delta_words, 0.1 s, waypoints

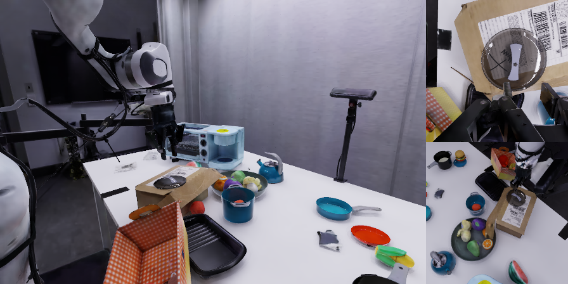R -154 233 734, 6 100 -3, 70 -2 71, 39. Camera 458, -1 25 97, 100 3 0

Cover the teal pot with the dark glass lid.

R left 12 down 4 cw 1 open 1
